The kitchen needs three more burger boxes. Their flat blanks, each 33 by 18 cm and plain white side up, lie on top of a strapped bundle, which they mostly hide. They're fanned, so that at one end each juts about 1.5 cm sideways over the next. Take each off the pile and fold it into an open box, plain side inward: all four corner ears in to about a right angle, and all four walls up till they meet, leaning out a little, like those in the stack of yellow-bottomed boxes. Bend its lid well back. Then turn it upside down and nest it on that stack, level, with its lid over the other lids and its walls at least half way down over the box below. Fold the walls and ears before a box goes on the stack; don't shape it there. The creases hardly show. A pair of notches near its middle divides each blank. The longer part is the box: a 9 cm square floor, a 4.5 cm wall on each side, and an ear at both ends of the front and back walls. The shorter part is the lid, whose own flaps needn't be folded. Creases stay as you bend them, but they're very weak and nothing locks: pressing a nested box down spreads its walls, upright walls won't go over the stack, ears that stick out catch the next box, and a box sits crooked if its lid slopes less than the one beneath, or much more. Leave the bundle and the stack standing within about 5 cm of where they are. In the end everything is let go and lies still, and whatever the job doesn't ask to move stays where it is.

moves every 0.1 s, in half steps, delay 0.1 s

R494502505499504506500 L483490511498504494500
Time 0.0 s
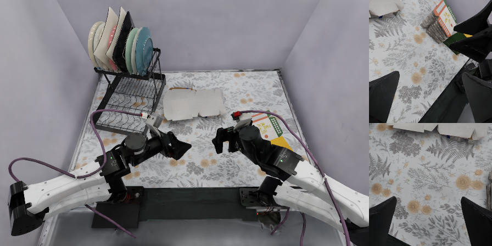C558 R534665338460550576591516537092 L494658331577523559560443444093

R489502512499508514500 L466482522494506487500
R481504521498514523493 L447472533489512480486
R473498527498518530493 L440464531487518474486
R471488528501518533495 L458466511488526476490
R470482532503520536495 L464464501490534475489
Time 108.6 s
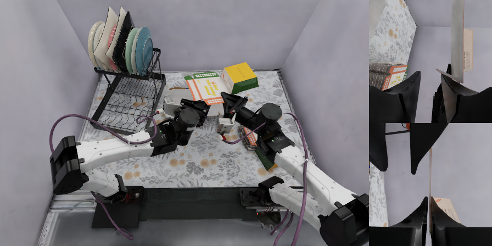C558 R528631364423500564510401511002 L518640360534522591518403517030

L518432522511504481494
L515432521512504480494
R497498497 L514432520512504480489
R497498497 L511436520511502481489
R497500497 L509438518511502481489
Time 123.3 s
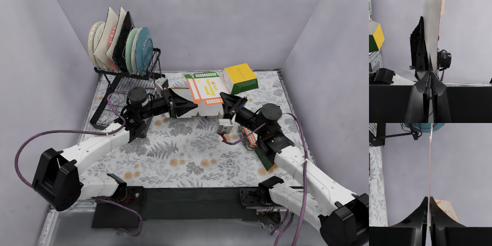C558 R527631364422499562510401511002 L507629351594500533497400509000

L501506502
L500506500
L500504500
L500504500
L500504500
L500504500
L500504500
L491506492
L481508482
L480506475498492501514
L483500470500484500506
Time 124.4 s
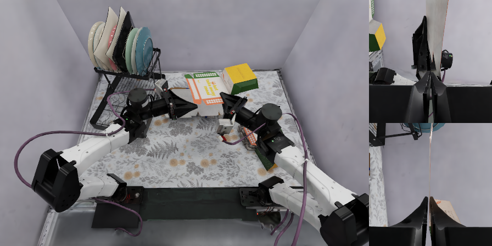C558 R527631364422499562510401511002 L506630350594501534498401511001

L488494466498470501508
L492496468498458504500
L495504481496448508512
L493508498494440512508
L497518518494434518515
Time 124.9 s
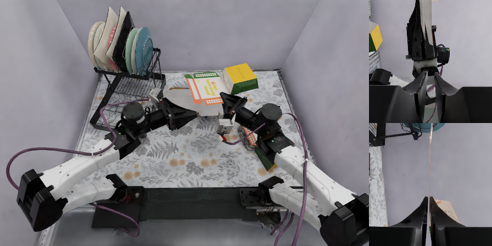C558 R527631364422499562510401511002 L506626340589499546495400508014

L498524532492432522510
L499516537495430522516
L496496539498430520510
L495484538501430517516
L491484536501432517510
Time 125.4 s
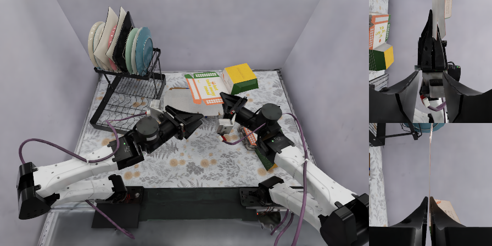C558 R527631364422499562510401511002 L510630339570511571505401510036

L484488534502446512507
L484490534499452508505
L486492534499458506500
L491488528500470503500
L496488521500480500500
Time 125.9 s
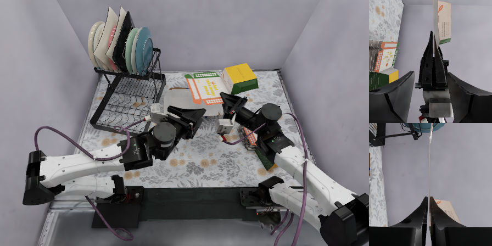C558 R527631364422499562510401511002 L511629342548515586512401511048

L492490522499486498500
L497488518499490496500
L499488514499492496500
L498488510499494496500
L498486510499494496500
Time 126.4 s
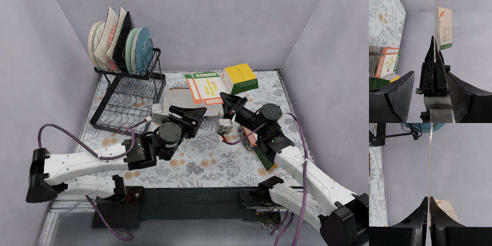C558 R527631364422499562510401511002 L511630344544516588513401511048

L498484510499494496500
L498484510499494496500
L498486507499496496500
L497496505
L497502505
